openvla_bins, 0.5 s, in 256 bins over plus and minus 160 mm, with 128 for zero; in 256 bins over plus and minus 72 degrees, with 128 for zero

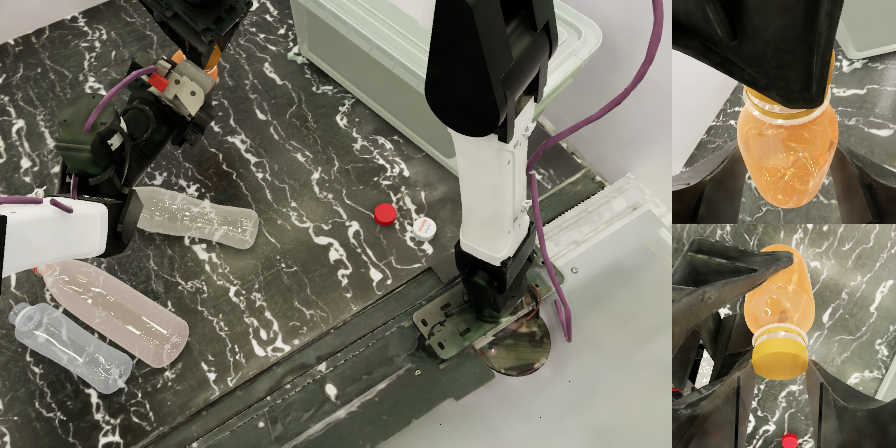R -159 -213 691, -45 19 87, 51 -75 43, 39. L -195 -193 762, 44 -80 41, 77 57 29, 57. Camera 705, 0 -47 -88

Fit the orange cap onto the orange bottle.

128 128 129 90 144 196 93 128 128 127 128 128 129 138
